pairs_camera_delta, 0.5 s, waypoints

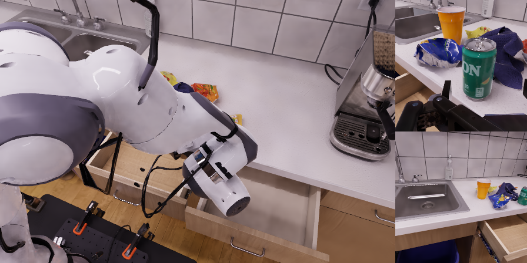R -47 -4 869, -42 -52 75, 90 -33 27, 87. Camera 942, 0 -64 -77

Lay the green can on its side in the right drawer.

position x=-28 y=-38 z=+53 rotation rx=+0.1 ry=-0.1 rz=+0.1
